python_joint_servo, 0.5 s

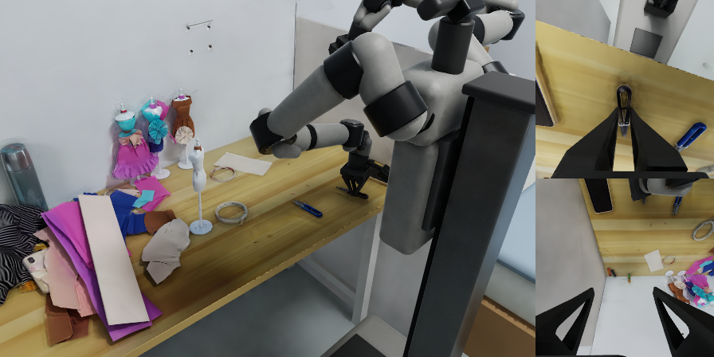R joints -35 83 -4 -140 -5 -46 -89, 369 -180 351, 30 -1 -95, 4 100 0, 90. L joints -47 15 -93 -108 -46 18 -75, 239 -109 24, -1 -1 -100, -25 97 -1, 17. Camera -409 805 772, 63 -55 -54, -66 -75 0
right.servo_j([-0.610, 1.453, -0.071, -2.450, -0.085, -0.807, -1.553])
right.gripper.move(0.090)
left.servo_j([-0.823, 0.266, -1.620, -1.884, -0.807, 0.321, -1.312])
left.gripper.move(0.017)

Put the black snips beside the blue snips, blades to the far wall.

right.servo_j([-0.619, 1.444, -0.077, -2.449, -0.079, -0.804, -1.564])
right.gripper.move(0.089)
left.servo_j([-0.853, 0.277, -1.593, -1.902, -0.788, 0.316, -1.336])
left.gripper.move(0.000)
